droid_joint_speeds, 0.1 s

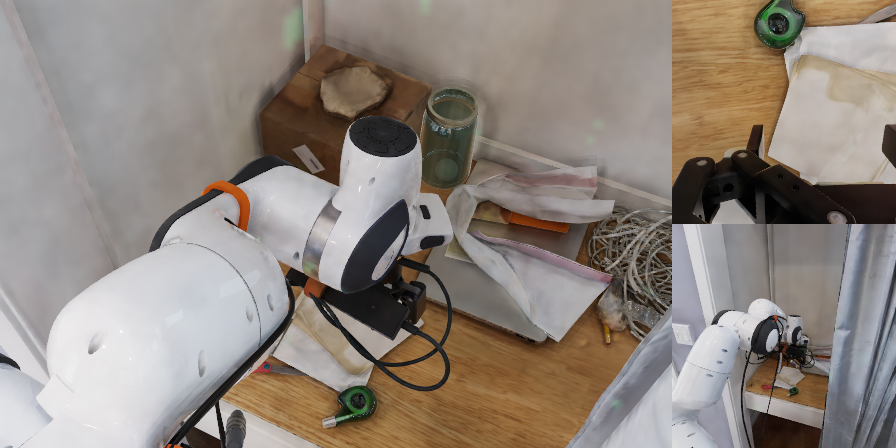R joints 1 39 10 -88 -8 127 3, 696 106 139, -1 -1 -100, -19 98 0, 86. Camera 295 -210 1023, 43 41 -80, 69 -73 0

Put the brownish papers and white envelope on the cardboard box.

[-0.02, 0.17, 0.01, 0.07, 0.03, 0.12, -0.04, 0.10]
